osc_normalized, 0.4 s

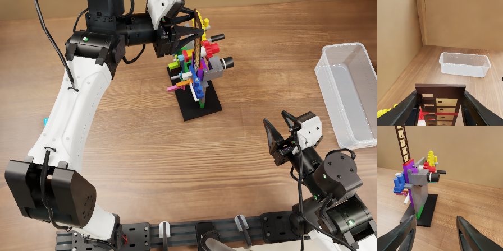R 217 -169 240, 93 34 -14, 35 -94 -1, 45. L 385 6 378, 23 -95 -22, -97 -23 -3, 43. Camera -41 47 891, 37 -2 -93, -8 -100 -1

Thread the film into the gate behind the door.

[0.000, 0.000, 0.000, 0.000, 0.000, 0.000, 0.05, -0.001, -0.003, 0.001, 0.000, 0.000, 0.000, 0.32]
